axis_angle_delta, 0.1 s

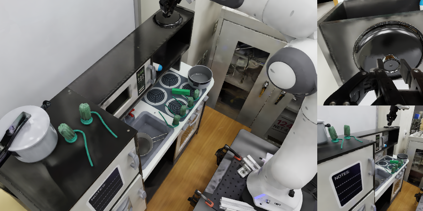R 640 -252 404, 27 -5 -96, 18 98 0, 30. Camera 215 506 964, 31 -50 -81, -85 -53 0

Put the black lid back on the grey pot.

position: -0.4 0.0 1.4; gripper: 0.0
